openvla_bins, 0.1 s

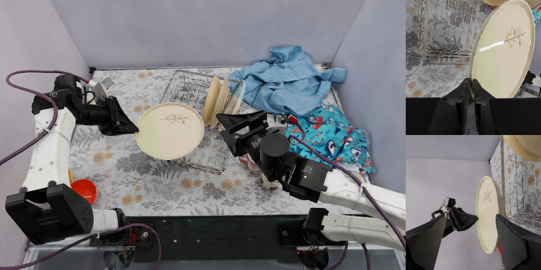R 59 -29 660, -41 -68 60, 19 58 79, 70. L -209 -21 735, 63 0 77, 72 -36 -59, 6. Camera 849, -2 -51 -86

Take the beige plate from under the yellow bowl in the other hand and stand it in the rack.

128 128 128 128 128 128 195 129 123 126 127 123 123 0
